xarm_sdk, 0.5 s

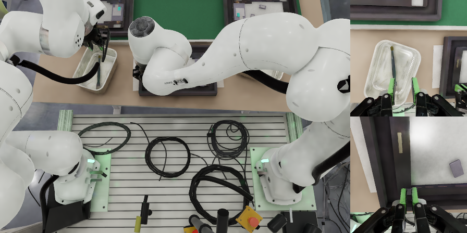R 296 94 43, 0 0 -100, 2 -100 0, 7. L 378 287 159, 17 0 -99, 1 -100 0, 27. Camera -144 10 973, 31 0 -95, 0 -100 0
right.set_servo_cartesian([296.4, 94.4, 42.7, 179.9, 0.1, 1.0])
right.set_gripper_position(71)
left.set_servo_cartesian([377.7, 286.5, 158.8, 179.9, -9.7, 0.4])
left.set_gripper_position(282)

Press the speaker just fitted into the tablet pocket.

right.set_servo_cartesian([297.0, 94.4, 37.3, 180.0, 0.1, 0.9])
right.set_gripper_position(373)
left.set_servo_cartesian([377.7, 286.5, 158.7, 179.9, -9.7, 0.4])
left.set_gripper_position(281)
